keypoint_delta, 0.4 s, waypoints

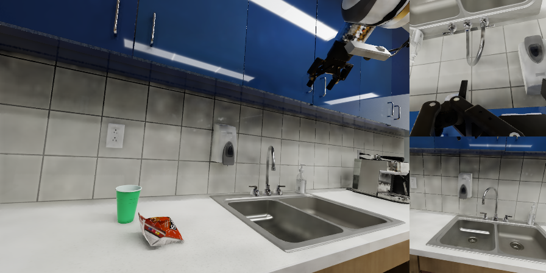R 440 -272 656, -11 72 68, -98 1 -17, 87. Camera 297, 0 -6 100, 100 -8 0

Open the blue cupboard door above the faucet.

R584406564515417547512414572
